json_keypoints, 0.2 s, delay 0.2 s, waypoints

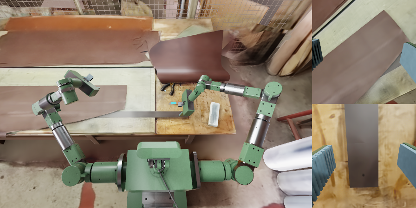R 426 -171 56, 0 25 -97, 100 -1 0, 65. L 458 365 332, 56 -3 -83, -53 -78 -33, 86. Camera -118 14 1136, 48 -1 -88, -1 -100 0
{"right": {"points": [425.3, -201.2, 172.6, 383.1, -170.4, 56.4, 468.4, -171.2, 56.5]}, "left": {"points": [390.2, 368.7, 431.4, 429.6, 323.2, 314.8, 485.9, 405.9, 349.8]}}

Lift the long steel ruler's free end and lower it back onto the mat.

{"right": {"points": [421.9, -199.9, 165.6, 379.5, -168.8, 49.5, 465.7, -169.8, 49.7]}, "left": {"points": [390.2, 369.1, 431.1, 429.7, 323.8, 314.5, 485.8, 406.5, 349.5]}}
